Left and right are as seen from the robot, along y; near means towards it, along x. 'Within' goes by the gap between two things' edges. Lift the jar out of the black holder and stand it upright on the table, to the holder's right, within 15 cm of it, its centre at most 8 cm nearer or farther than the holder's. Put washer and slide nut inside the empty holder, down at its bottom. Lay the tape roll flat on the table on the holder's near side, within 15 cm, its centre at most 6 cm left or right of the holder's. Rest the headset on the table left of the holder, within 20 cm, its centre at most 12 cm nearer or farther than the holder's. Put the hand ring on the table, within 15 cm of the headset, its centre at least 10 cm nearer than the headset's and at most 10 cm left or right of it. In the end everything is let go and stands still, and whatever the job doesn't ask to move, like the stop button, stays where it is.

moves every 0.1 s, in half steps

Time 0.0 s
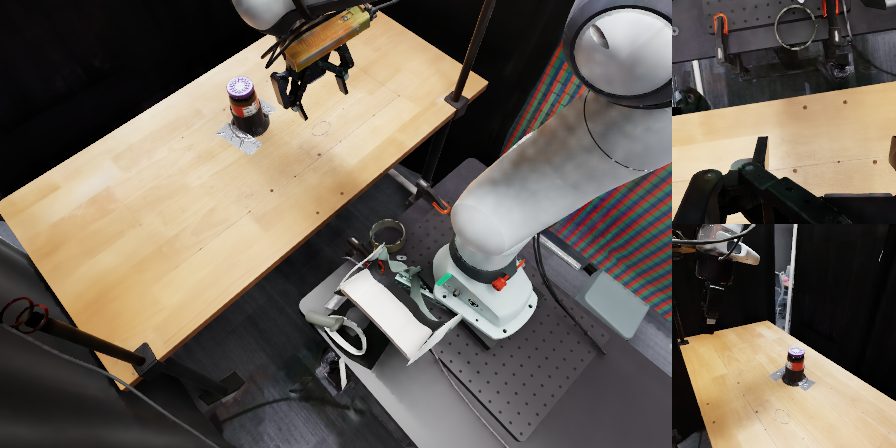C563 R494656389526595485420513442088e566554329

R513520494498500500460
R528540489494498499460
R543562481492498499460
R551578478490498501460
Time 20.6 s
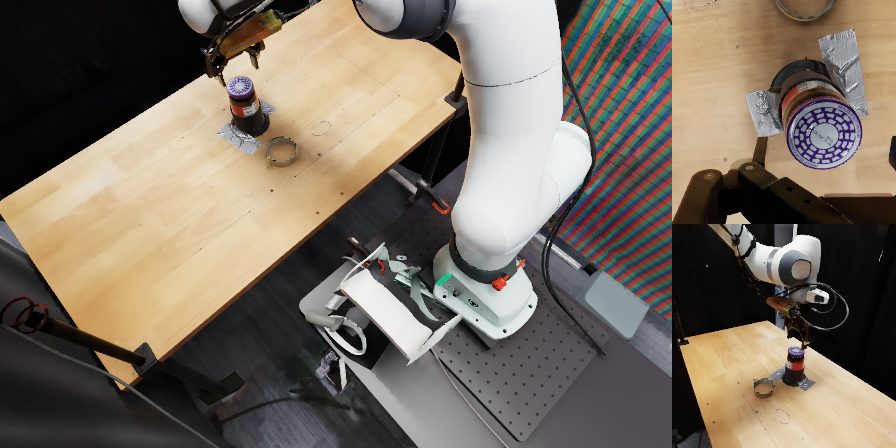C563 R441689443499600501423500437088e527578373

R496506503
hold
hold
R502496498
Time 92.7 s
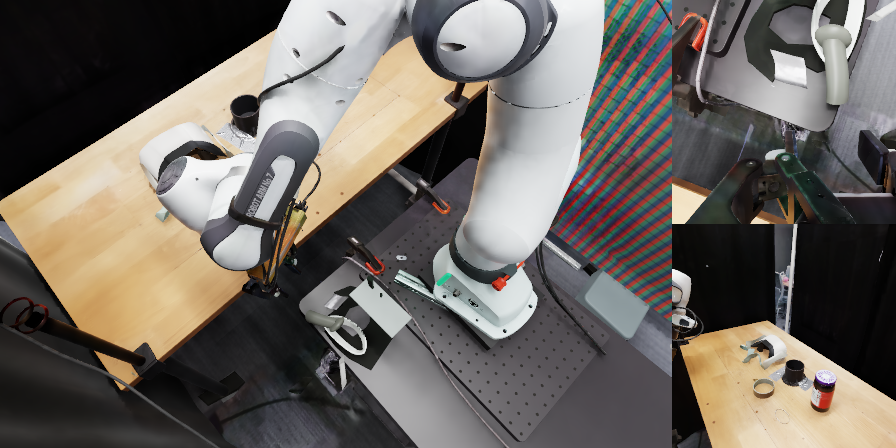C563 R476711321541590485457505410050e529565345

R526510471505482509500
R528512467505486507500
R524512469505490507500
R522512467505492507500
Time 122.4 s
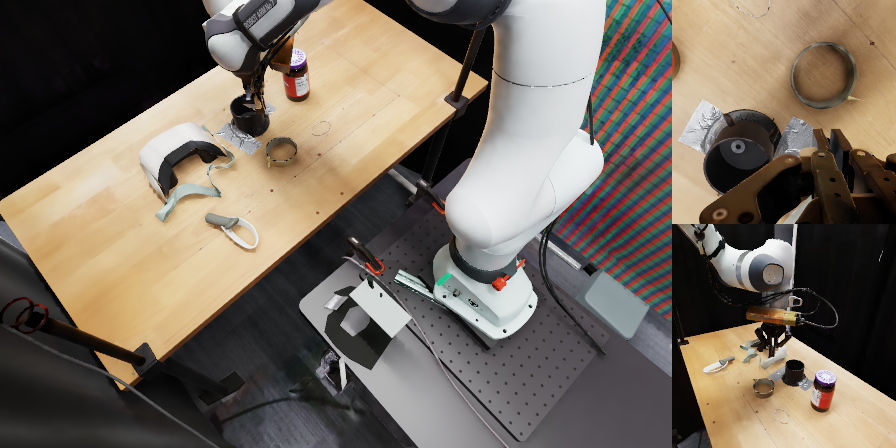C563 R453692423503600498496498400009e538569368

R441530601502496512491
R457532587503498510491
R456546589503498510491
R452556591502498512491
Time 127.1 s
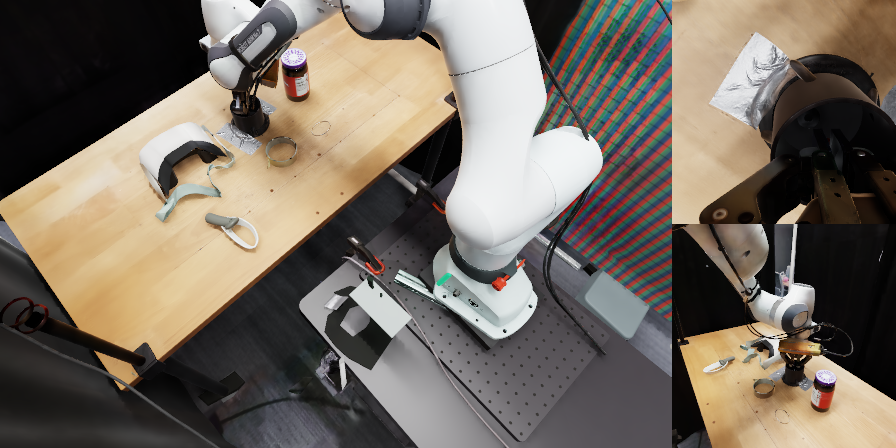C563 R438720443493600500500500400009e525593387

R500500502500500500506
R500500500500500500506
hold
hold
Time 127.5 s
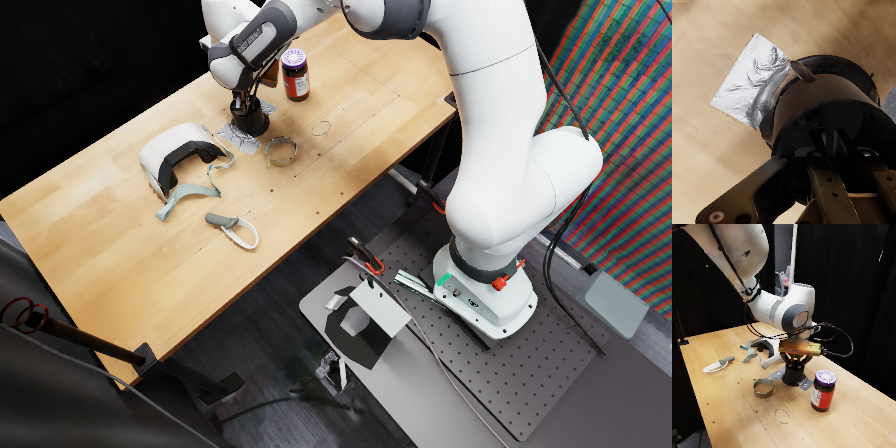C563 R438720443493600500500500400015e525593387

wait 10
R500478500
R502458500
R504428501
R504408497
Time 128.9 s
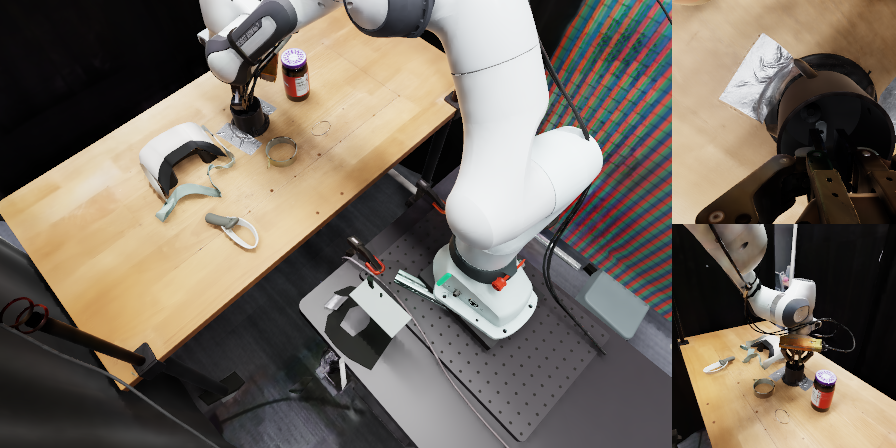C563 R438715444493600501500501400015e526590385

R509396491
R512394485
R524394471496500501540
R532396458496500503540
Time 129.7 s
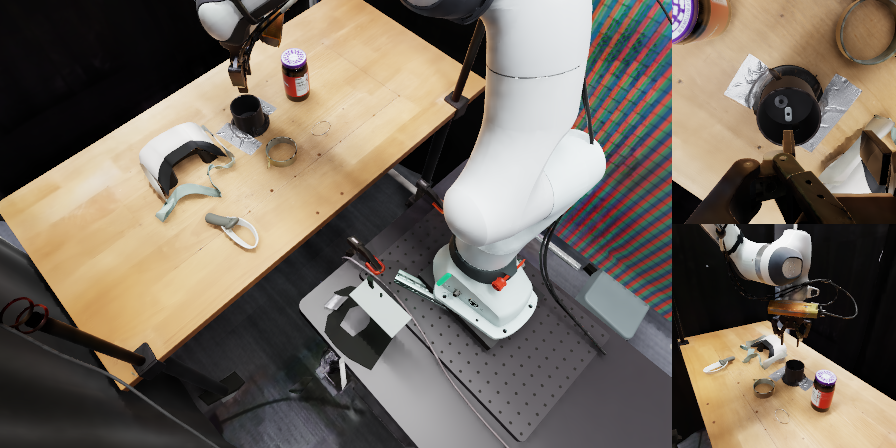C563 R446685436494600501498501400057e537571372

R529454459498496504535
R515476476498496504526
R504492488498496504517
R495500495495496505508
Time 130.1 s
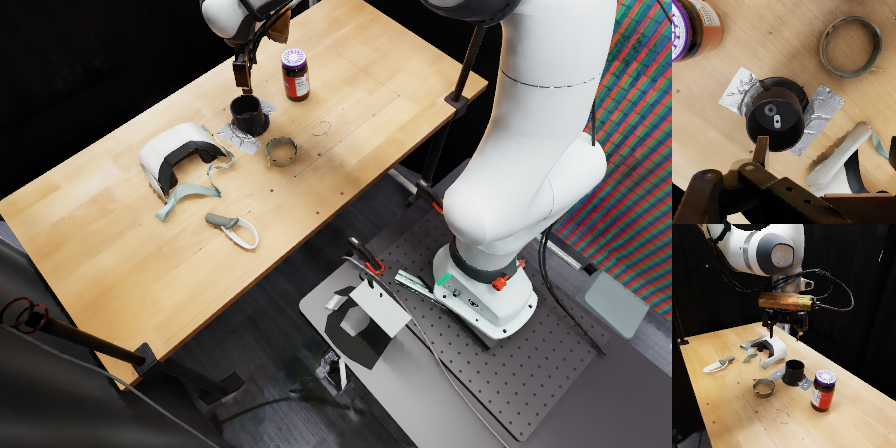C563 R450680432495600502498502400088e541567367

R490500497495496505500
R488498498495498505500
R488498500497498506500
R488498502
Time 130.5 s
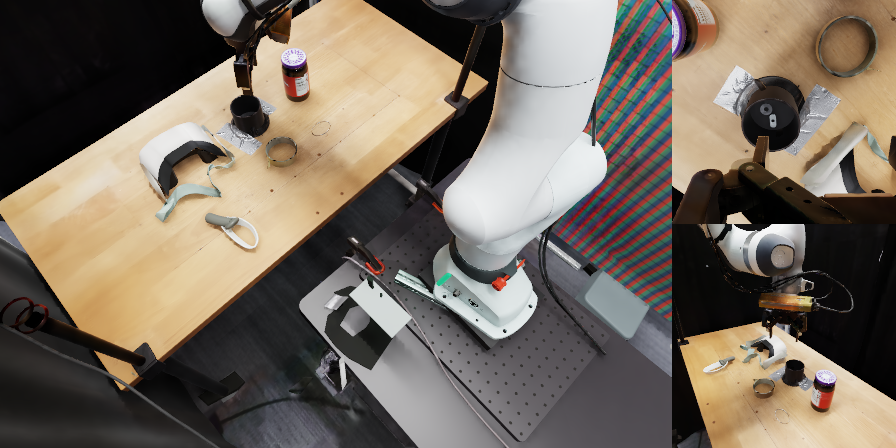C563 R450680431494600500499500400087e541567367

R490498503
R491498505
R493500505
R493500505
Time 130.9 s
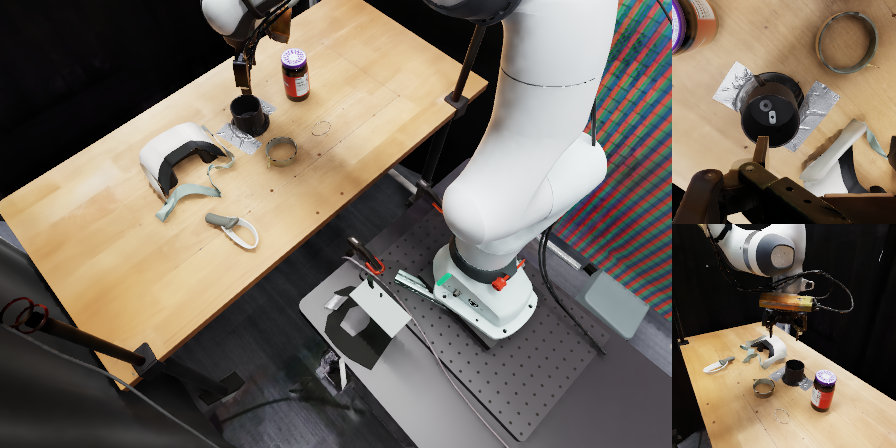C563 R449680431493600500500500400087e541567367

R496502503
R496502501
R498502502
R498504502
R498504502
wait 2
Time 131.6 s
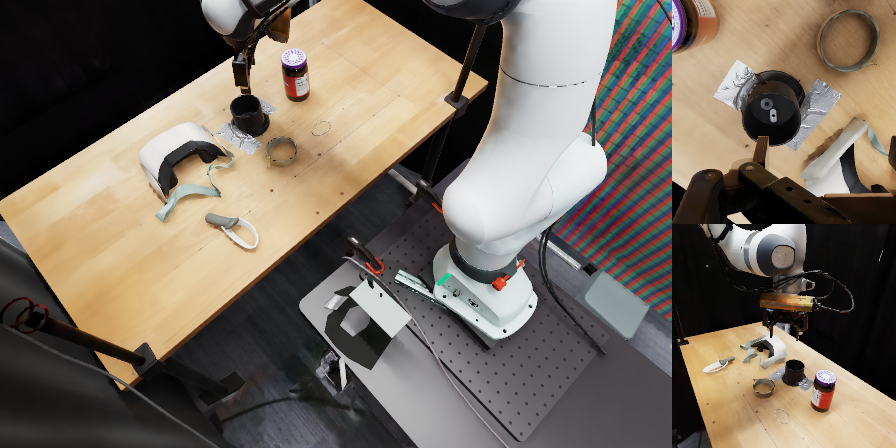C563 R449680432492600500499500400087e541567367

hold
hold
hold
hold
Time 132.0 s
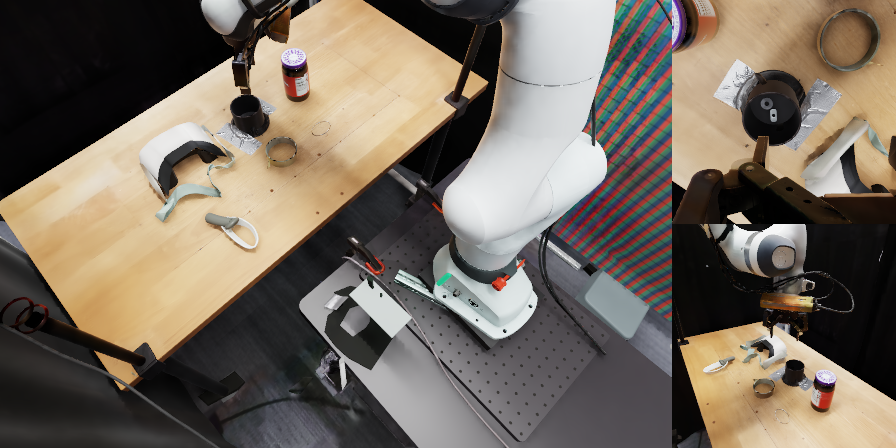C563 R449680432492600500499500400087e541567368

hold
hold
hold
hold
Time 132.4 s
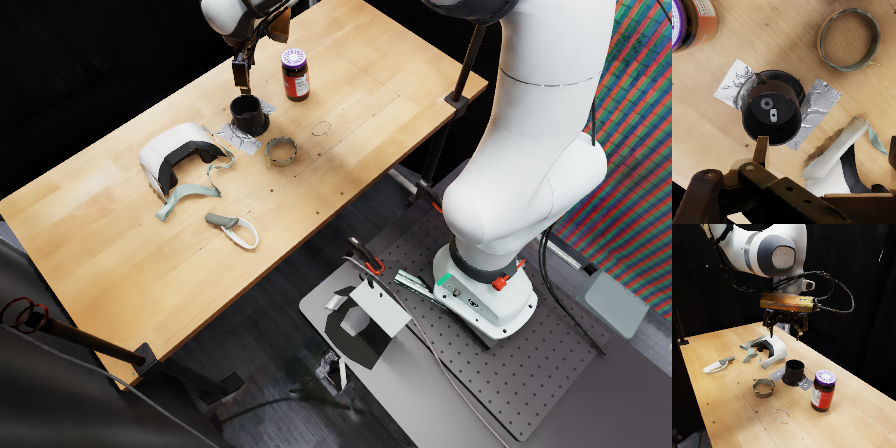C563 R449680432492600500499500400087e541567368

hold
hold
hold
hold
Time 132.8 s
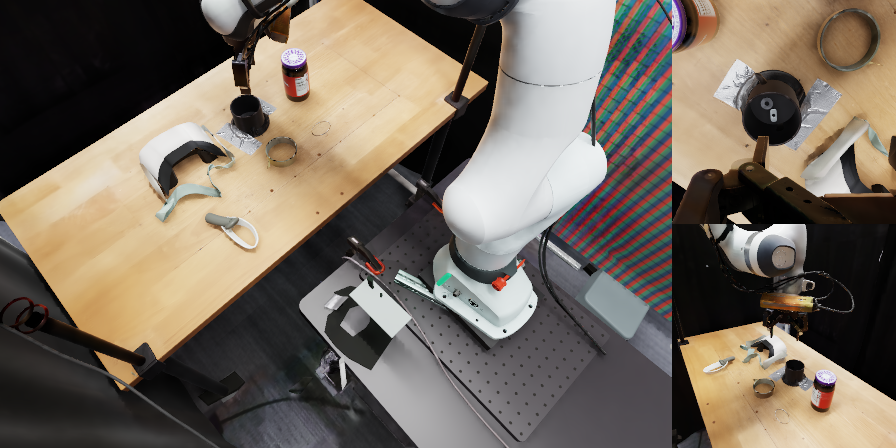C563 R449680432492600500499500400087e541567368

done
